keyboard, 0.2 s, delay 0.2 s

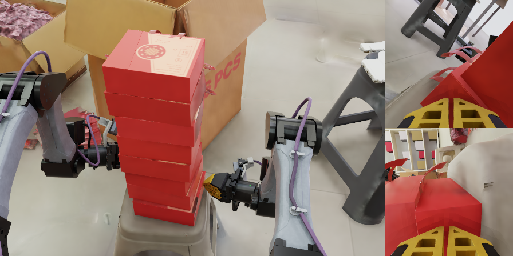R 48 780 626, -91 16 38, 14 99 -8, 0. L -139 717 676, 96 17 23, 29 -60 -75, 0. Camera 618, 0 68 74, 100 -1 0

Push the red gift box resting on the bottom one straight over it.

-
